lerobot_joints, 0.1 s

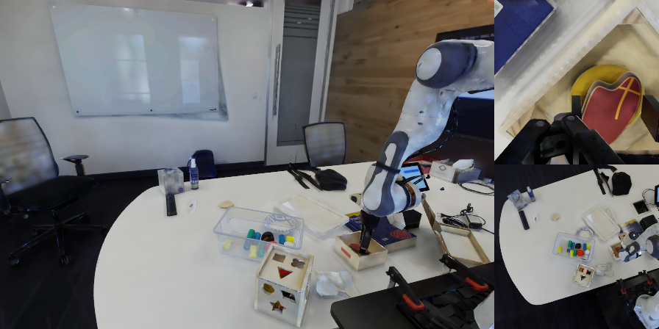R joints -11 46 1 -134 -14 180 -45, 454 -57 45, 1 0 -100, -73 68 0, 55. Camera -152 611 664, 90 -28 -35, -29 -96 2
{"j1.pos": -10.8, "j2.pos": 45.8, "j3.pos": 0.5, "j4.pos": -133.6, "j5.pos": -13.6, "j6.pos": 179.8, "j7.pos": -45.3, "grip.pos": 62}

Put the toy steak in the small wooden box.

{"j1.pos": -12.1, "j2.pos": 38.3, "j3.pos": 1.8, "j4.pos": -138.4, "j5.pos": -13.6, "j6.pos": 176.9, "j7.pos": -45.6, "grip.pos": 73}
